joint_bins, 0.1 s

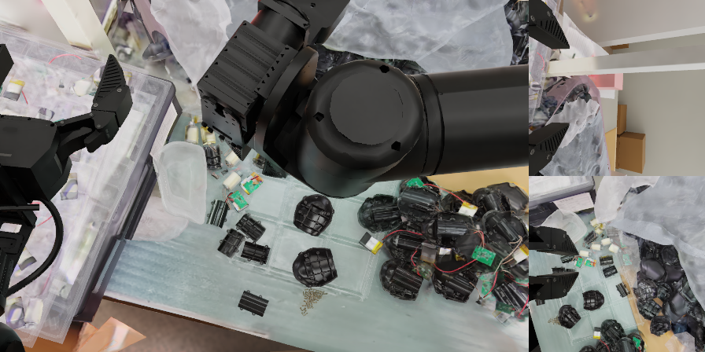R joints -82 -19 91 -110 -162 -39 -87, 389 40 148, 7 4 -100, -58 -81 -7, 28. L joints 7 9 14 -156 12 70 -10, 480 242 257, 95 -13 -29, -14 -99 -1, 108. Camera 175 44 750, 30 -1 -95, -4 -100 0

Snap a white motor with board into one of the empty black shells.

124 130 132 127 118 120 135 65 128 128 128 128 128 128 128 255
